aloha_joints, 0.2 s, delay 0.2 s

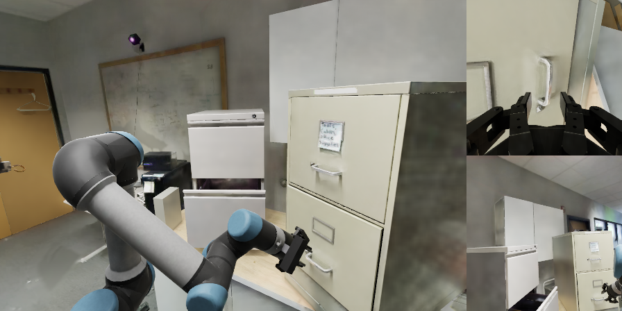R joints -249 -88 128 -173 -59 59, 434 -402 270, 69 -35 -64, -58 27 -77, 38. Camera -200 -565 749, 82 52 -24, 53 -85 -4
[-4.346, -1.527, 2.241, -3.014, -1.030, 1.032, 0.45]

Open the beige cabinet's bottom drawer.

[-4.350, -1.526, 2.247, -3.018, -1.031, 1.031, 0.45]
